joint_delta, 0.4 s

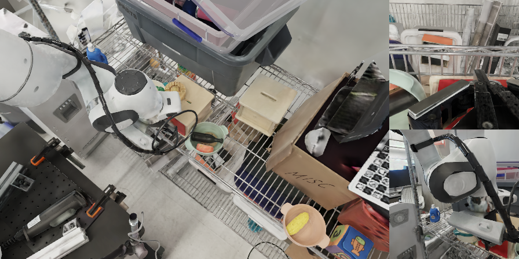R joints -1 39 -6 -116 23 166 -31, 625 -95 56, 20 1 -98, -7 100 0, 0. Camera 365 -455 891, 34 30 -89, 64 -77 -1

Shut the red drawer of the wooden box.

R500508502510505506506499
